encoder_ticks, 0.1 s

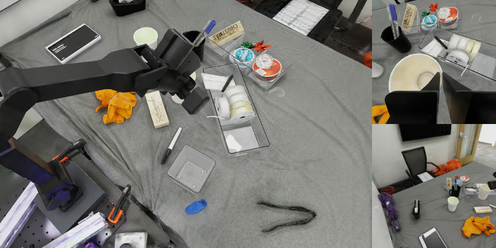R joints -13 94 67 -24 -6 2, 428 -78 186, 64 -4 -77, -18 -98 -10, 3. Camera 115 -331 725, 35 29 -89, 64 -77 0
1902,3116,2813,1776,1978,2069,3

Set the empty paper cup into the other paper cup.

1903,3098,2908,1662,1978,2069,1
